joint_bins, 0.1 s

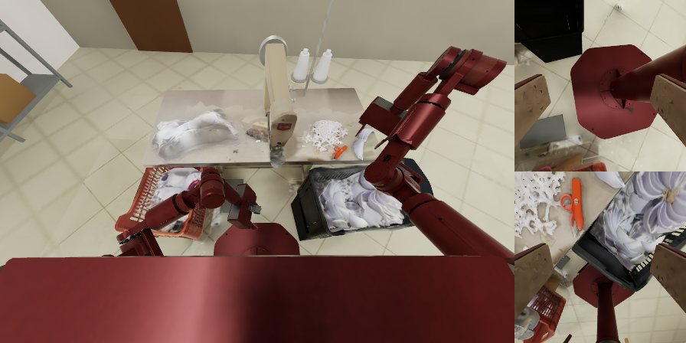R joints 151 -92 -60 -75 -34 127 9, 475 -428 198, 0 1 -100, -72 -70 0, 74. L joints 63 98 -30 -89 -44 88 29, 214 2 29, -23 -46 -86, -97 17 17, 74. Base. Head 0 63. Camera 80 0 703, 45 0 -89, 0 -100 0

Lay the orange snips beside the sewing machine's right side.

128 128 128 128 128 128 128 255 128 128 128 128 128 128 128 255 132 129 128 128 128
